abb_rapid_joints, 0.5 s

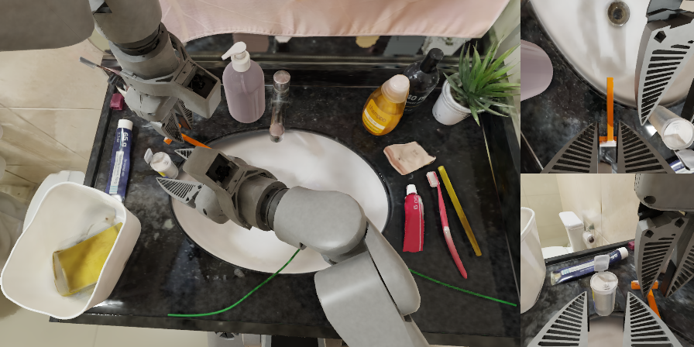R joints -78 5 -28 -92 -22 -33 43, 515 232 34, 38 78 -50, 90 -44 1, 49. L joints -2 32 110 -66 -6 10 -70, 593 227 34, 0 7 -100, -92 39 2, 24. Camera 332 44 550, 33 5 -94, 5 -100 -4
T_ROB_R: MoveAbsJ [-77.8,4.9,-28.4,-91.7,-21.9,-33.0,43.1], vmax, fine, tool0;
T_ROB_R: g_MoveTo 49.5;
T_ROB_L: MoveAbsJ [-1.9,32.5,110.0,-65.9,-6.1,10.3,-70.3], vmax, fine, tool0;
T_ROB_L: g_MoveTo 23.8;

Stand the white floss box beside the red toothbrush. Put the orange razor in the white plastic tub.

T_ROB_R: MoveAbsJ [-76.5,6.5,-28.8,-88.7,-21.7,-32.5,42.0], vmax, fine, tool0;
T_ROB_R: g_MoveTo 32.8;
T_ROB_L: MoveAbsJ [-1.8,30.7,113.0,-63.7,-8.0,9.5,-68.3], vmax, fine, tool0;
T_ROB_L: g_MoveTo 1.5;
